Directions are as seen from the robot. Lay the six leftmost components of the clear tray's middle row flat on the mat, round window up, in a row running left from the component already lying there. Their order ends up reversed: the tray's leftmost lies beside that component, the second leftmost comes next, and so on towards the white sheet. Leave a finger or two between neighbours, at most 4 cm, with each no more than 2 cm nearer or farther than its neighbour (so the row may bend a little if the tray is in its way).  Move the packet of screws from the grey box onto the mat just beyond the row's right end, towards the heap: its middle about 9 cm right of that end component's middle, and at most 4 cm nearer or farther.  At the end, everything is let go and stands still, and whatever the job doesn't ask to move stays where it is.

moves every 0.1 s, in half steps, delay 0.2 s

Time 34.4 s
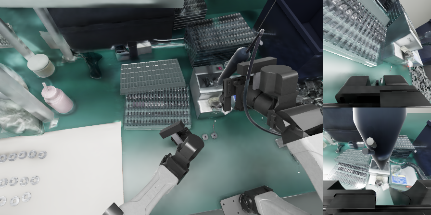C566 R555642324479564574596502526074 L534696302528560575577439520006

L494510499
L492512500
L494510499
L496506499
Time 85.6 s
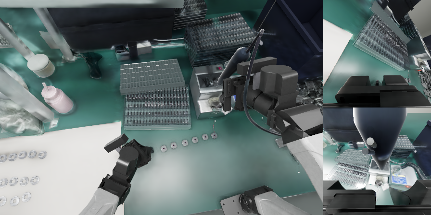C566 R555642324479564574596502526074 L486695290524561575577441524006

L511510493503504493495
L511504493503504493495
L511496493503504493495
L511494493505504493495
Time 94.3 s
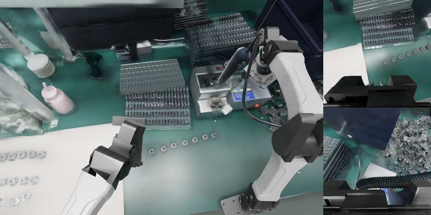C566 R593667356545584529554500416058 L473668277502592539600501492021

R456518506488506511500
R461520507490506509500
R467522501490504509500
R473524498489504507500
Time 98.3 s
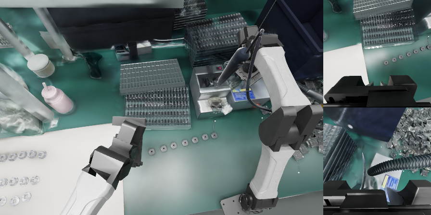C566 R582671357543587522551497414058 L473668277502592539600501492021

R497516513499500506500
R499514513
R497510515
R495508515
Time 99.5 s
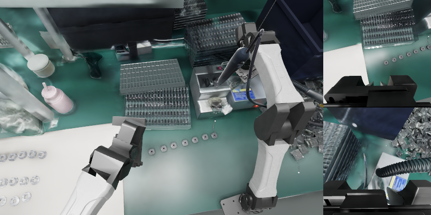C566 R579672362539589524551501414058 L473668277502592539600501492021

R501514496
R501508496
R502502498
hold
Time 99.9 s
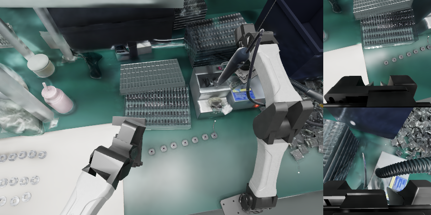C566 R579673361539589522550499414058 L473668277502592539600501492021

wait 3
R500508502
R500514502
R500520502
R500520502
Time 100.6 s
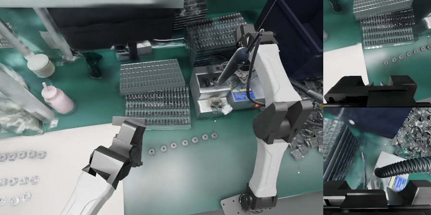C566 R579674361539590521550499413058 L473668277502592539600501492021

R501518504
R502516508
R502516508
R501508506
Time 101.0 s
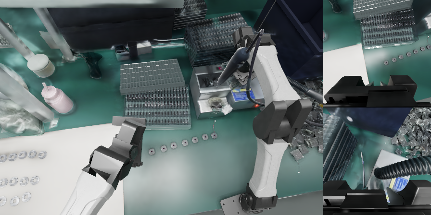C566 R579677361539590520550497414058 L473668277502592539600501492021

R499506506
R501506506
R501506506
R501506506
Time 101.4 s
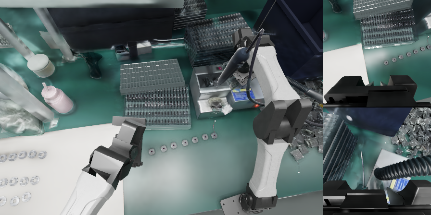C566 R579678361539590520550497413058 L473668277502592539600501492021

R499506506
R499506506
R499506506
R501506504
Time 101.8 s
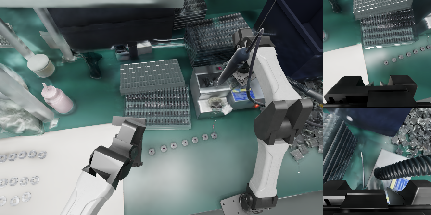C566 R579678361539590521550498413058 L473668277502592539600501492021

R501506504
R501506506
R501506506
R499506506
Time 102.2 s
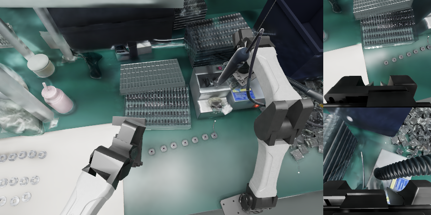C566 R579678361539590521550498413058 L473668277502592539600501492021

R499506504502500500495
R499506504502500500495
R501506504500500500489
R502504498498500500489
R502504498498500500495
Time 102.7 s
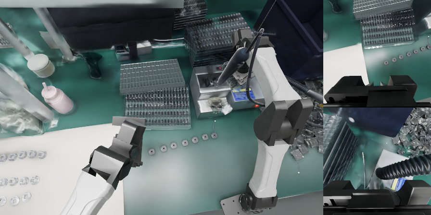C566 R579678362539589523550500414050 L473668277502592539600501492021

R501506496496500501489
R501506496496500501495
R501504496496500501489
R501504496496500501489
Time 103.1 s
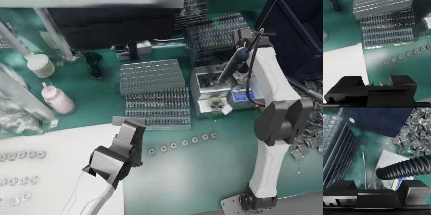C566 R579678362539589523551500414041 L473668277502592539600501492021

R501504496496500501495
R501504496496500501489
R501504496496500501495
R501504496498500500495
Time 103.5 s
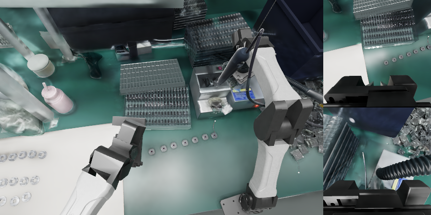C566 R579678362539589523551500414040 L473668277502592539600501492021

R498482492498500500495
R496458491498500500505
R500446465498488500500
R507436439500474500500
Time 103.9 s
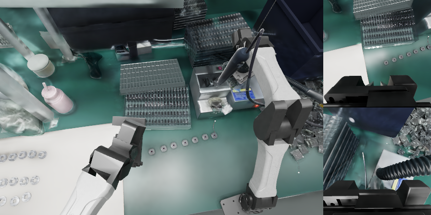C566 R579678362539589522551499414040 L473668277502592539600501492021

R506436437502474502500
R512432419502464502500
R515432423508458500500
R515434441515462501500
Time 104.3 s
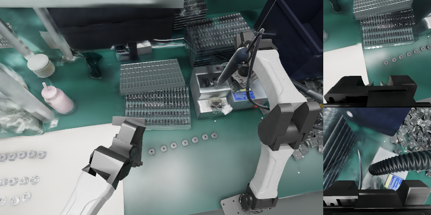C566 R579677354537591520557495418041 L473668277502592539600501492021

R519428448521458501500
R519432457525456500500
R515440460523460501500
R514440456520456499500
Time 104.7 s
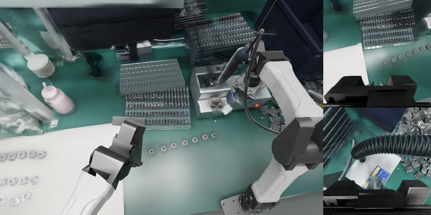C566 R582675340531592522571492430041 L473668277502592539600501492021

R514440456522452499500
R513446458522458499500
R510454453520454499500
R506462454520450499500
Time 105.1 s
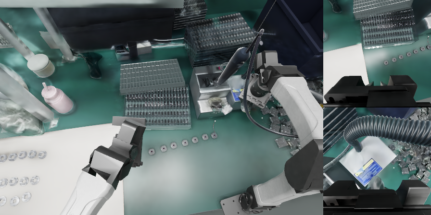C566 R585674329524593527583495444041 L473668277502592539600501492021

R497484451516444500500
R487498454514440499500
R475516471516438500500
R466530485516438500500
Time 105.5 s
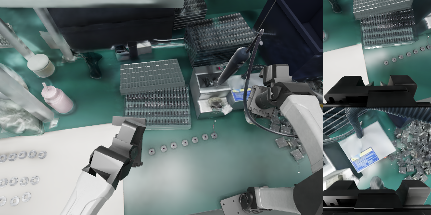C566 R586675319516594531593496464041 L473668277502592539600501492021

R472512504518454500500
R471514515520458499500
R470522519522458499500
R468532513518460500500
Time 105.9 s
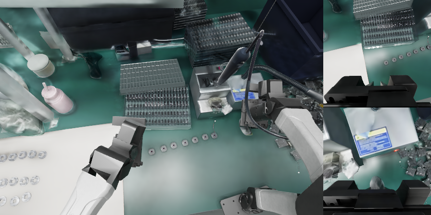C566 R582684311505595530599499488041 L473668277502592539600501492021

R476536512516470500500
R485528522518478500500
R490526527518484500500
R491522523516488498500
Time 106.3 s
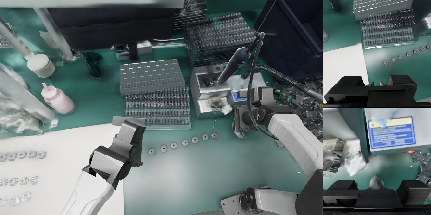C566 R579692310499595531600500503041 L473668277502592539600501492021

R490516521514490499500
R491514516514492499500
R493512514512494497500
R494512510510494498500
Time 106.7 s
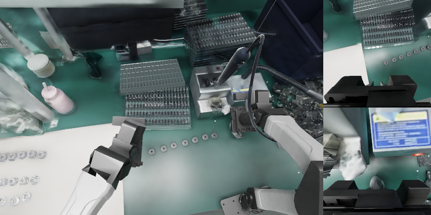C566 R578697312497594534600501507041 L473668277502592539600501492021

R494512508510496498500
R495514505508496498500
R495512503508496498500
R495508503506496499500
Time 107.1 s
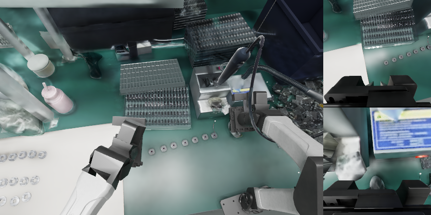C566 R578700313497593535600500508041 L473668277502592539600501492021

R494502501506496499500
R496502499506496499500
R495502497503496497500
R495502495
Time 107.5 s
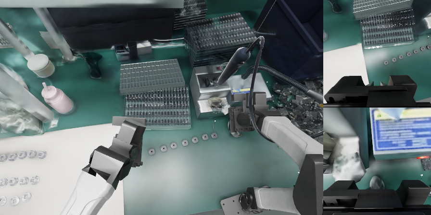C566 R578701314497593537600500508041 L473668277502592539600501492021

R495500495
R498500492
R500500492
R503500493
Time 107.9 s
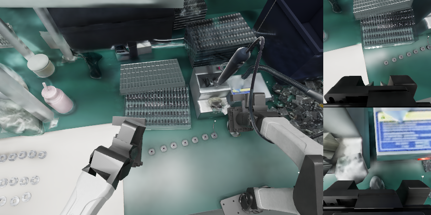C566 R577701314496592538600500510041 L473668277502592539600501492021

R503500493
R503500493
R501500494
R501500496
R501500496
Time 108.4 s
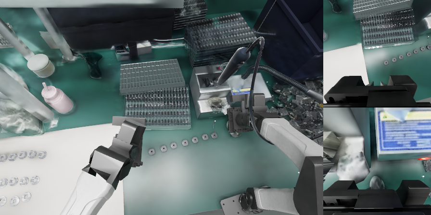C566 R577701314496592539599500510041 L473668277502592539600501492021

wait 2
R502500498500500500518
R502500498500500500518
R500500500500500500512
R503500503
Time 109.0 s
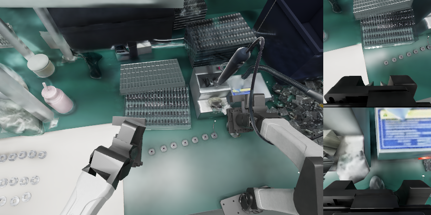C566 R576701313496592538599500511053 L473668277502592539600501492021

R503500503
R501500504
R501500504
R499500504
R500476502
R500450502
R504414499502504502500
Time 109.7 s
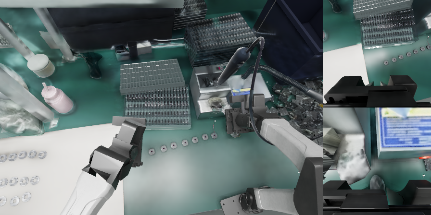C566 R576701313496593537599500511058 L473668277502592539600501492021

R504382507506506501500
R510364506506514501500
R515360501504520501500
R517364494502526502500
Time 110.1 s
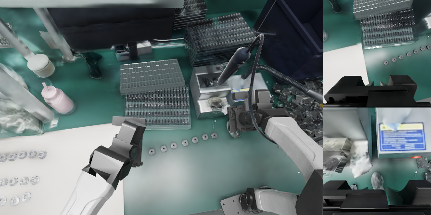C566 R577691312496593537599500510058 L473668277502592539600501492021

R521366491502530502500
R515400493504524501500
R509432496506516501500
R505460497504510501500
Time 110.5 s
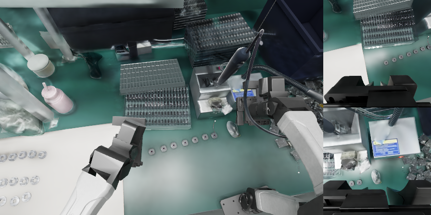C566 R578675312500593536600500501058 L473668277502592539600501492021

R505468503506508501500
R503466512510506500500
R504464518513506501500
R503466520513504501500
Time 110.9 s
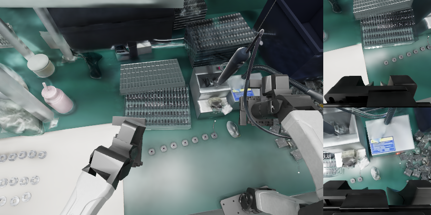C566 R579672309502594533600499497058 L473668277502592539600501492021

R502472516513502501500
R500484508508500500500
R500496502
hold
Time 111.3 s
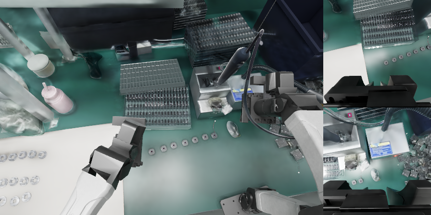C566 R579668311502593537600499495058 L473668277502592539600501492021

R499502504
R501504504
R501502504
R499502504
R498502502
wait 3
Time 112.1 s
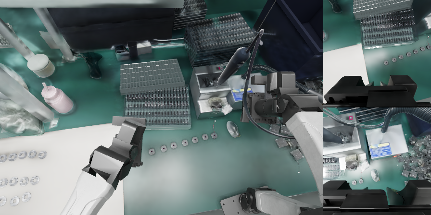C566 R579668312502592538600500495058 L473668277502592539600501492021

hold
hold
hold
hold
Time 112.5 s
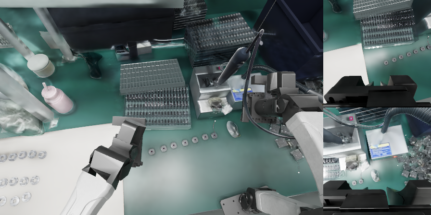C566 R579668312502592539600500495058 L473668277502592539600501492021

hold
hold
hold
hold
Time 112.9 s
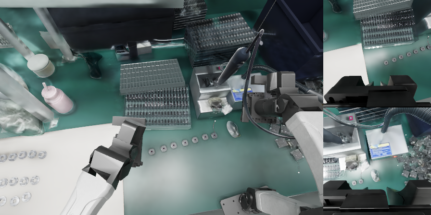C566 R579668312502592538600500495058 L473668277502592539600501492021

hold
hold
hold
hold
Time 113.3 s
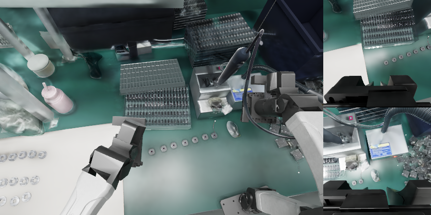C566 R579668312502592538600500495058 L473668277502592539600501492021

done
